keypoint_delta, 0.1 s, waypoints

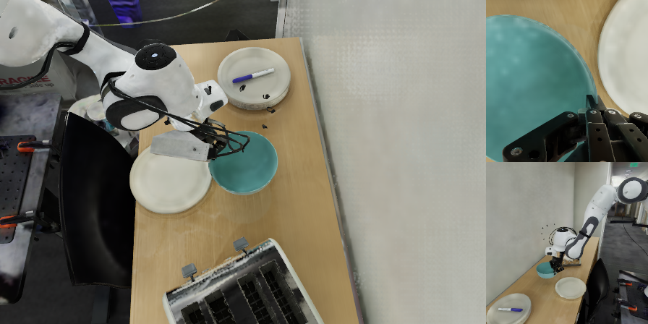R -81 817 436, 22 97 -5, -93 23 28, 3. Camera 926, 0 89 45, 100 0 0

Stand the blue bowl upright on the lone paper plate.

R494497499491502501499499498
